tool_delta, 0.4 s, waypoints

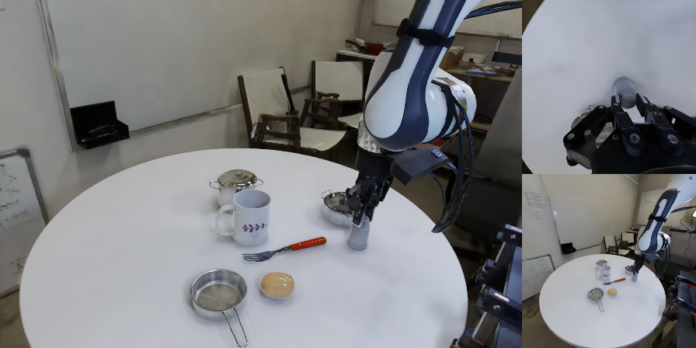R 238 417 622, 0 100 0, -78 0 -63, 31. Camera 489, 2 46 89, 100 -5 0

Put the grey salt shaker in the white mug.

R472532405500500488469
